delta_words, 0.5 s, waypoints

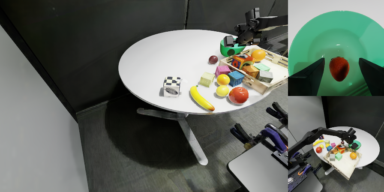R 530 451 848, 1 74 67, 100 0 -2, 53. Camera 527, -7 70 71, 99 10 0

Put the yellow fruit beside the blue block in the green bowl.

R up 2 tipaway 0 close 2
